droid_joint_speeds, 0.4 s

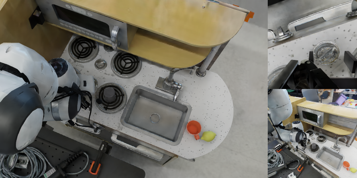R joints 3 48 1 -126 -23 175 43, 487 72 31, -1 0 -100, 27 96 0, 59. Camera 286 -261 1081, 31 14 -94, 42 -91 0

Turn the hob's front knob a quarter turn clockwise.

[0.00, 0.00, 0.00, 0.00, -0.01, 0.00, 0.01, 0.33]
